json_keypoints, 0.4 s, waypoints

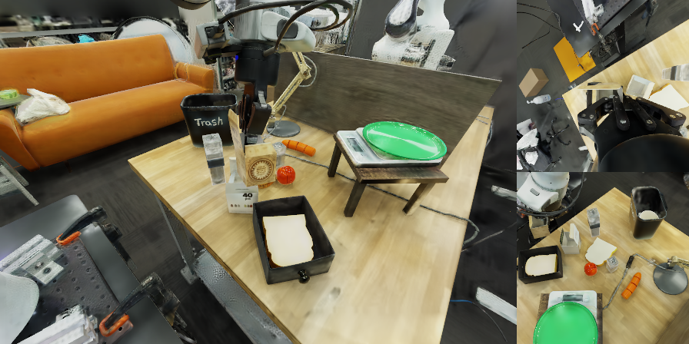R 444 -148 224, -35 -14 -93, 50 81 -31, 7. Camera 197 -385 445, 59 50 -63, 65 -76 1
{"arm": {"points": [486.2, -130.8, 334.9, 437.7, -158.6, 227.9, 451.1, -136.8, 219.5]}}

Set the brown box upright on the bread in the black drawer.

{"arm": {"points": [504.9, -210.3, 264.6, 455.8, -232.1, 156.5, 471.8, -211.8, 148.5]}}
